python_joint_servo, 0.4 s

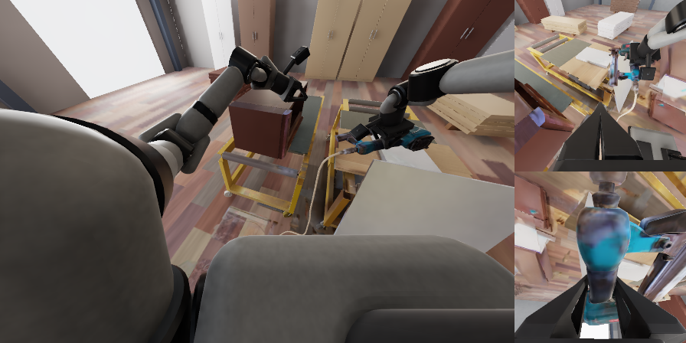R joints -99 57 -97 -87 -4 17 -74, 484 -379 359, 2 -38 -93, 100 9 -2, 38. L joints -53 16 -26 -93 27 47 -54, 603 -102 475, 15 -87 -47, -99 -17 1, 0. Torso joints 539. Base. Camera 60 60 667, 69 2 -72, 0 -100 -2
right.servo_j([-1.723, 0.998, -1.700, -1.516, -0.062, 0.305, -1.294])
right.gripper.move(0.038)
left.servo_j([-0.922, 0.276, -0.460, -1.628, 0.470, 0.818, -0.947])
left.gripper.move(0.000)
torso.move(0.539)
base.move(0.000, 0.000, 0.000)

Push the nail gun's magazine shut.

right.servo_j([-1.750, 0.969, -1.601, -1.434, -0.024, 0.209, -1.407])
right.gripper.move(0.000)
left.servo_j([-0.955, 0.253, -0.451, -1.591, 0.468, 0.828, -0.962])
